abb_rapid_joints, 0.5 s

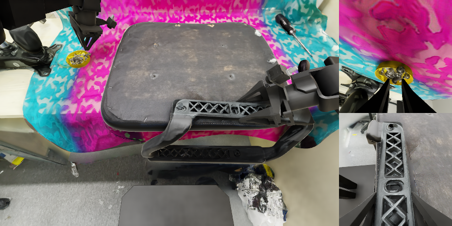R joints -19 50 23 -111 -71 51 61, 417 -157 73, 7 77 -63, 100 -8 1, 50. L joints 87 -21 -116 31 86 -38 -85, 709 334 53, -14 41 -90, -76 -62 -16, 18. Torso joints 101. Base. Camera 218 27 400, 51 0 -86, 0 -100 -1
T_ROB_R: MoveAbsJ [-18.7,49.5,23.2,-111.4,-71.0,51.2,60.7], vmax, fine, tool0;
T_ROB_R: g_MoveTo 49.9;
T_ROB_L: MoveAbsJ [87.0,-21.3,-115.9,31.0,86.3,-37.5,-85.4], vmax, fine, tool0;
T_ROB_L: g_MoveTo 17.6;
Set_torso [100.5];
Set_base [0.0,0.0,0.0];

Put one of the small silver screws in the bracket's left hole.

T_ROB_R: g_MoveTo 7.8;
T_ROB_L: MoveAbsJ [86.8,-21.3,-115.9,31.6,86.3,-36.3,-85.1], vmax, fine, tool0;
T_ROB_L: g_MoveTo 34.3;
